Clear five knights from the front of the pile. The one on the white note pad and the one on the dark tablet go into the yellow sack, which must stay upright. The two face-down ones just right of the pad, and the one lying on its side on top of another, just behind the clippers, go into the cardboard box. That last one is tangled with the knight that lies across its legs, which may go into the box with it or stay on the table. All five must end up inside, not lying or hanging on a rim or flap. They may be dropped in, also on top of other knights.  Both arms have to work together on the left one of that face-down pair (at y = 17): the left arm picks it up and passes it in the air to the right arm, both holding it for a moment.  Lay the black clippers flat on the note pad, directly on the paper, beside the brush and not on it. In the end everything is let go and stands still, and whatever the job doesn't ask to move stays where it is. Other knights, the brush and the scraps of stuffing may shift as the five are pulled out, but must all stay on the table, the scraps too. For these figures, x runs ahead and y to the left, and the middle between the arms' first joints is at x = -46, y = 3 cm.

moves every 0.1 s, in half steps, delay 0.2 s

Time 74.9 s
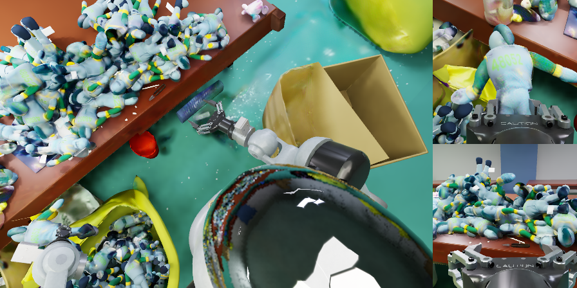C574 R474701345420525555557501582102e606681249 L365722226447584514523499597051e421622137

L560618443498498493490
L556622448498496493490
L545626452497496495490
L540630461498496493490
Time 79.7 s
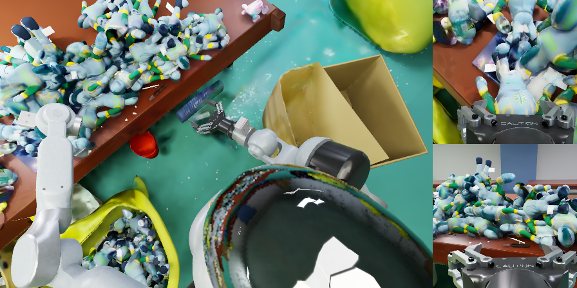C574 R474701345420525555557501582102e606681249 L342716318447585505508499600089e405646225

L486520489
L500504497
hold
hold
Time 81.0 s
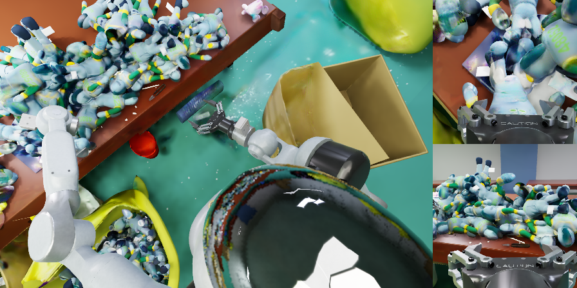C574 R474701345420525555557501582102e606681249 L333730318448585504506499600089e410648235

L479532493
L481526492
L489514494
L497504497
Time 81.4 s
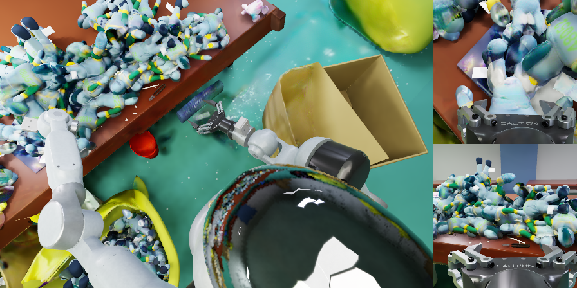C574 R474701345420525555557501582102e606681249 L329736318448585504506499600089e413648240

hold
hold
L500498500500500500460
L500498500500500500460
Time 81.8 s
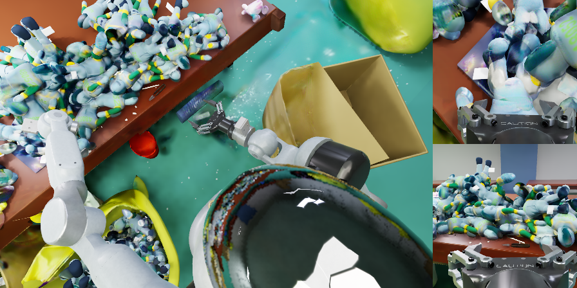C574 R474701345420525555557501582102e606681249 L329737318448585503506500600089e414648242

L500498500502500501460
L498500499500500500470
L498500499500500500472
L498500499500500500473
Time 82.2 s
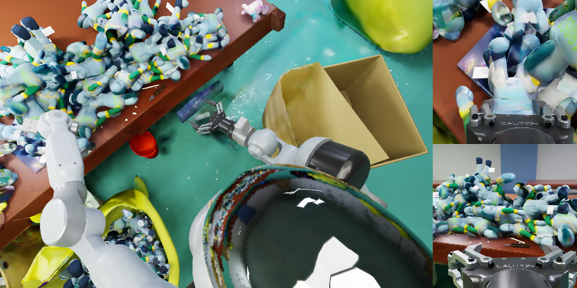C574 R474701345420525555557501582102e606681249 L329737318448585503506500600063e414648241

L498500499502500501473
L505482491499500494490
L508464484499500486490
L514452467500500484490
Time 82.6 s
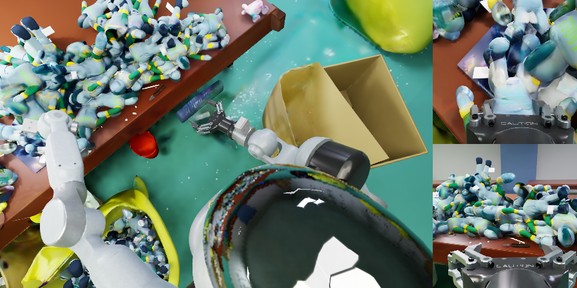C574 R474701345420525555557501582102e606681249 L329737317448585503506500600062e413648240

L520450457501500486490
L525440461501502493490
L526422475502504501490
L525408485502504507490
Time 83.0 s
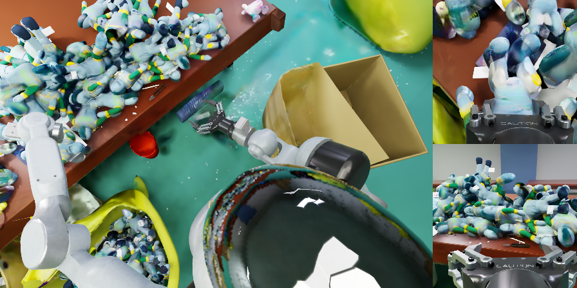C574 R474701345420525555557501582102e606681249 L332727307457590501505501600062e406645228

L521404481504502508490
L515440494503502505490
L507476504
L505498504
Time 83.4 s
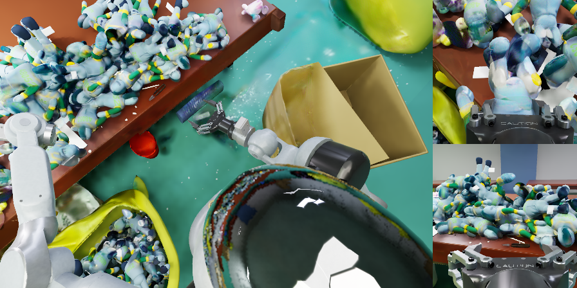C574 R474701345420525555557501582102e606681249 L335711303453588503505500600062e402643217

hold
hold
hold
R479506519502484481460 L529498449
R461514538505466463460 L557496399500496497490
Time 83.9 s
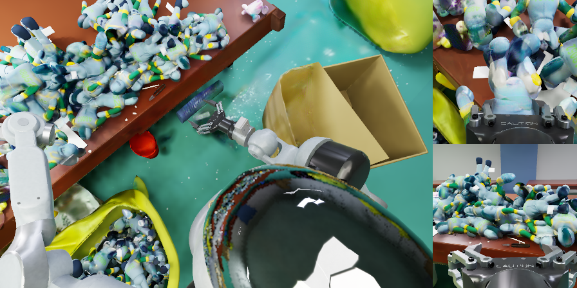C574 R474701345420525555557501582102e606682255 L335711303453588503506500600061e401643212

R452500559511460458460 L567496374
R452504559511462458464 L571490388501500498490
R450506557510462459476 L574490385501498498490
R450510557509462458487e492368784 L574492382503498497490e512462372
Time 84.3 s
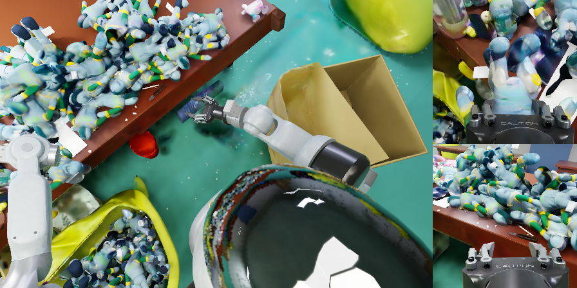C574 R466705353419548535531484594050e605680286 L347711280455589501502501600061e400643192

R452510559507462457500e481296797 L571496382503498497490e518452375
R466522570513460449500e436290745 L568498380501498498490
R463520576513460449500e394324677 L570520384500498497490
R459516575512458448500e366342641 L568538385500498497490
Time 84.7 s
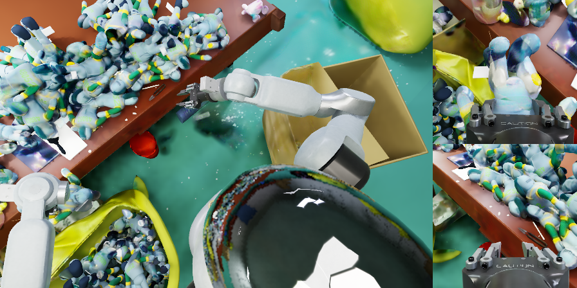C574 R455708360429568516498476597038e597659331 L360710255456590500498499600061e404636166

R457512587513456446500e342374611 L561566395500496497490
R456508598514454442500e320394587 L550584401500496497490
R450502599516456443500e307410562 L540604416498496496490
R448498589514462452500 L531616424498496496490
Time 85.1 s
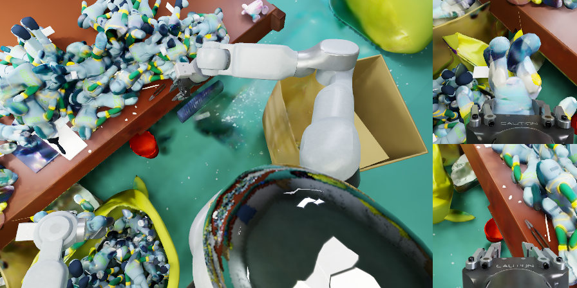C574 R448713368453588500461479590038e572638352 L372722233458591499496499600061e412630149

R459516565510464456500 L524626437500496497490
R466524560510466456500 L516628436497494497490
R470532556509470461500 L515630450498494496490
R471536551506472464500 L513632456
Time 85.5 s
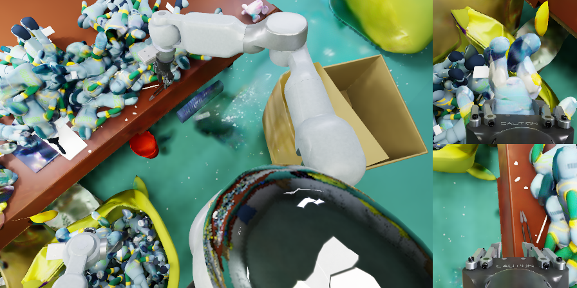C574 R439716380484599498431491572038e535627355 L377747220460592498493499600061e415632146

R478556549505488478500 L508624462e509564515
R479570545504502493500 L507616467e513568516
R498586534501506498500 L502608481
R499586520 L498608483
